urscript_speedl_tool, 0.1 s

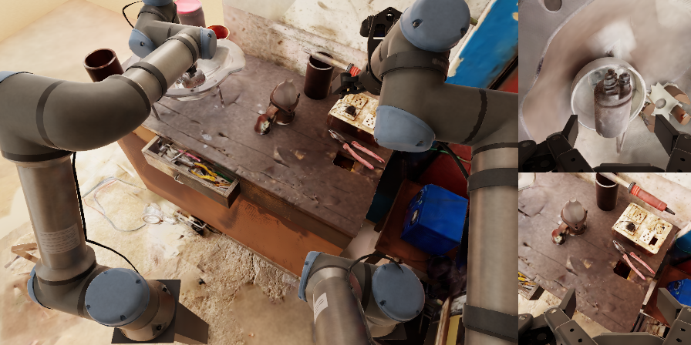R 224 495 512, 2 87 49, 100 -2 0, 88. L -268 734 896, 2 97 23, -61 -17 78, 82. Camera 929, -1 85 53, 100 1 0

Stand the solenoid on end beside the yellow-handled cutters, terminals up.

speedl(in_tool([0.000, 0.000, 0.000, 0.00, 0.00, 0.00]), a=5) # right
rq_move(0) # right
speedl(in_tool([0.000, -0.006, 0.081, 0.00, 0.11, 0.03]), a=5) # left
rq_move(34) # left
